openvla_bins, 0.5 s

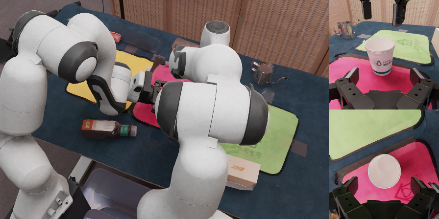R 154 -66 1327, 0 54 84, -74 56 -36, 85. L 50 -29 1381, 94 24 24, -8 84 -54, 85. Camera 1226, 0 -54 -84

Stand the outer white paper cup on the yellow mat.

128 128 128 128 128 128 255 132 133 136 127 134 121 255
